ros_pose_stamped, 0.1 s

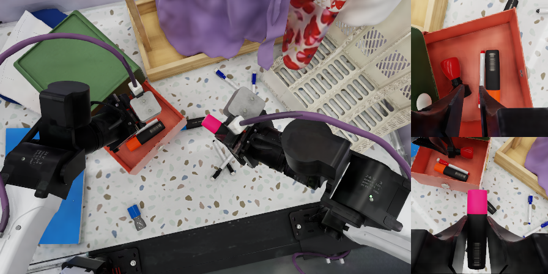R 245 -55 260, 63 65 -43, 71 -70 0, 26. L 323 127 172, 39 -54 -75, -90 -38 -19, 21. Camera 147 -4 758, 18 -3 -98, -21 -98 0
right_pose: {position: {x: 0.2448, y: -0.0553, z: 0.2599}, orientation: {x: -0.779, y: -0.328, z: -0.493, w: 0.207}}
right_gripper: {position: 0.0264}
left_pose: {position: {x: 0.3231, y: 0.1273, z: 0.1721}, orientation: {x: 0.759, y: -0.544, z: 0.338, w: 0.115}}
left_gripper: {position: 0.0212}

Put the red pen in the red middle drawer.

right_pose: {position: {x: 0.2449, y: -0.0552, z: 0.2601}, orientation: {x: -0.778, y: -0.327, z: -0.494, w: 0.208}}
right_gripper: {position: 0.0003}
left_pose: {position: {x: 0.2897, y: 0.1237, z: 0.1965}, orientation: {x: 0.728, y: -0.593, z: 0.334, w: 0.085}}
left_gripper: {position: 0.0213}
